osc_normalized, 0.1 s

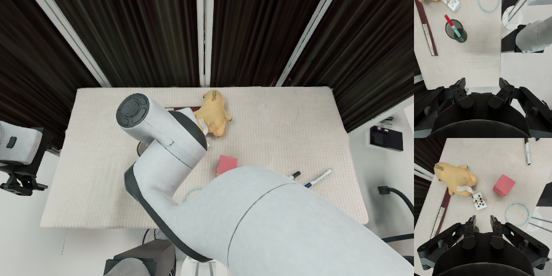R 425 100 190, 13 -17 -98, -89 -45 -4, 38. L 305 418 303, -4 0 -100, -100 -1 4, 85. Camera 207 16 848, 36 1 -93, 6 -100 2

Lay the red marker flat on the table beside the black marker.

[0.014, 0.069, 0.012, 0.018, 0.007, -0.004, 0.11, 0.000, 0.000, 0.000, 0.000, 0.000, 0.000, -1.00]
